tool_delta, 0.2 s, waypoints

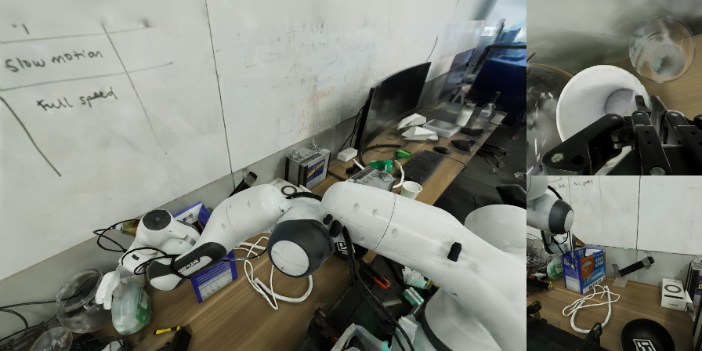R -471 730 434, -50 86 13, 81 41 42, 7. Camera 836, -2 60 80, 100 3 0

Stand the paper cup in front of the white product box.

R499500496501500500501
